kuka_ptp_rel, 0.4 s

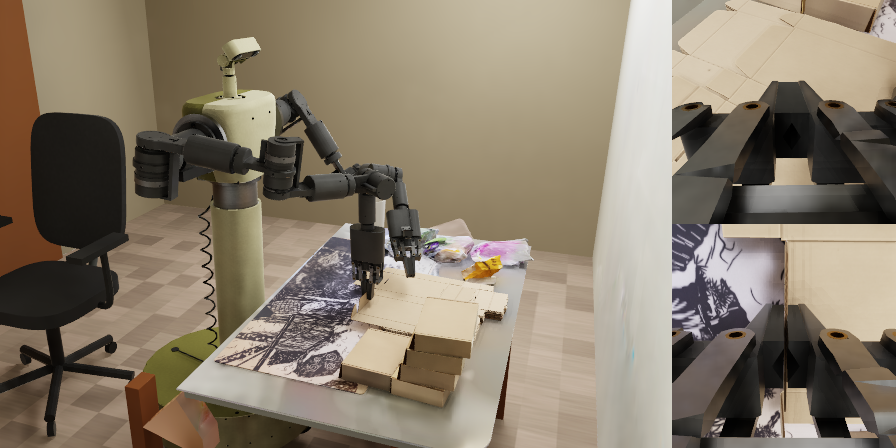R joints -9 95 2 -45 83 83 -35, 470 -107 59, 1 6 -100, 100 -9 0, 2. L joints -124 -91 143 -82 -38 52 14, 567 -17 103, 33 -72 -61, -90 -43 1, 0. Camera 953 -1672 864, -33 88 -34, 94 35 0

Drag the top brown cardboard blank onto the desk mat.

R: PTP_REL {A1 0.30, A2 -0.04, A3 0.10, A4 -0.09, A5 0.17, A6 0.29, A7 -0.10}
R: GRIP(0.0)
